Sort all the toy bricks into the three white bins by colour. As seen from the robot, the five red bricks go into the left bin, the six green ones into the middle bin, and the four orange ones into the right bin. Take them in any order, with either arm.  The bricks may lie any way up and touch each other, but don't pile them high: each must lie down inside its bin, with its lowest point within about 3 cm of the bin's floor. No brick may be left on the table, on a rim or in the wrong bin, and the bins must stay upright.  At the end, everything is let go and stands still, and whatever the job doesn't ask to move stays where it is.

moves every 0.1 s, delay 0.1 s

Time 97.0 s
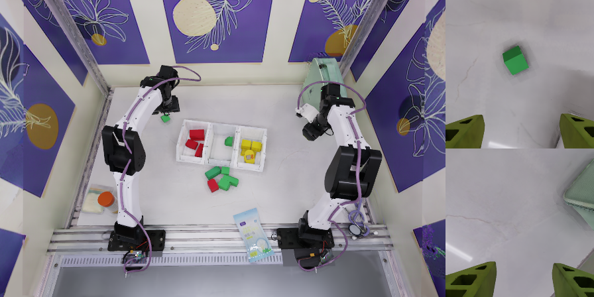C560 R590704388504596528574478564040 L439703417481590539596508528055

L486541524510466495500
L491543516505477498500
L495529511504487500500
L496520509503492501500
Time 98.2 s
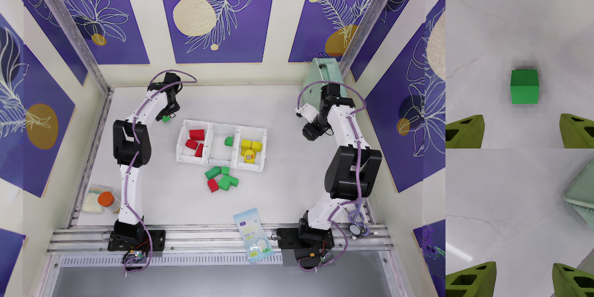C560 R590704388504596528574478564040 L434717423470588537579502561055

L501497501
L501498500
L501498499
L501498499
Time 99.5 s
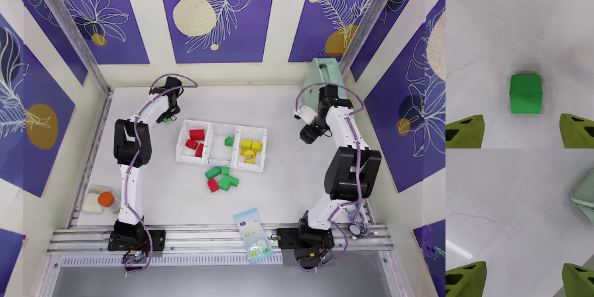C560 R586705385504596526570479568056 L433724424466586539578503562055

R430494444492454491500 L496516520516502507500
R431495445492449490500 L489510519511500503500
R435495449493447491500 L490502519508500501500
R438495452493446491500 L491507513503500501500
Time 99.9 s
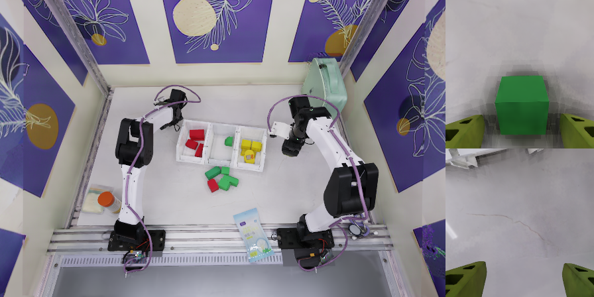C560 R562703371499598521530480593056 L433733426462579548580501560055

R440500454492446492500 L491509507
R441504455491446492500 L493510504
R439503455493445493500 L495506504
R436502455494445494500 L496503505
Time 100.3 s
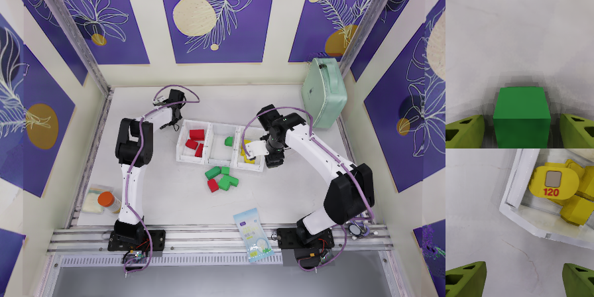C560 R539703358496599515474484595056 L431734427462579548579501561055

R429502457496446496500 L496503505
R424501459498447499500 L496503505
R430513471499455501500 L496503504
R436523483501463504500 L497503503
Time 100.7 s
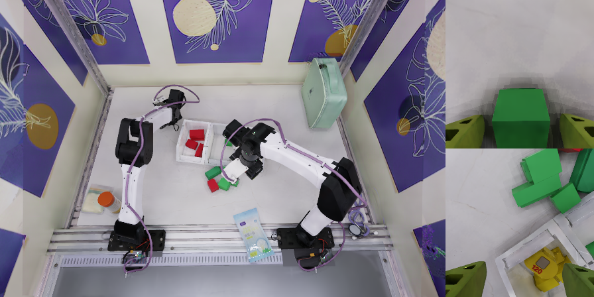C560 R516704346493599510427488567056 L431734428462578549580501561055

R460530494500475503500 L498504502500500500463
R478529498498484501500 L498504501499500500463
R490520497498490501500 L499504499499500500480
R496515494497494500500 L499504498498500500487
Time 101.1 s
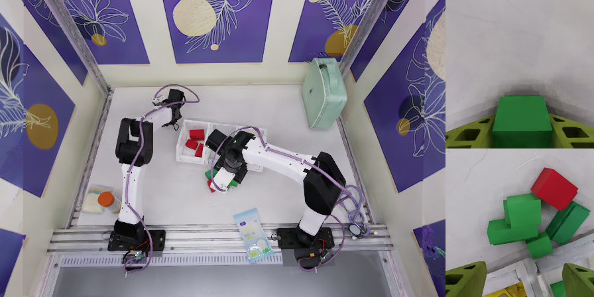C560 R504711344489599509413486547056 L431734429462578550580500560031

R498511494497496500500 L506478488496503501487
R498509494497496500500 L513452480494506502487
R499508493496497499500 L528434465485522507490
R500508492496497499500 L542417454479536510490
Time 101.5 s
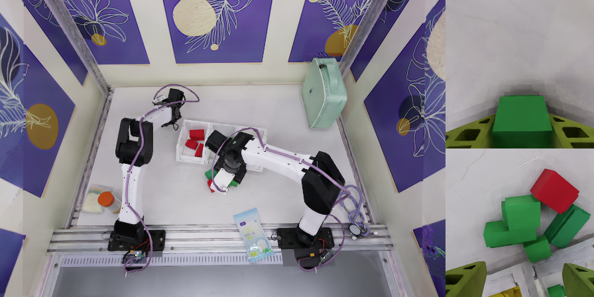C560 R504712344489599509412486545056 L430733427461579547581505558031

R500508493496498499500 L555406453479548510490
R500506495497498499500 L561406455480555508490
R499503497 L557419453480557508490
L551432451479558509490
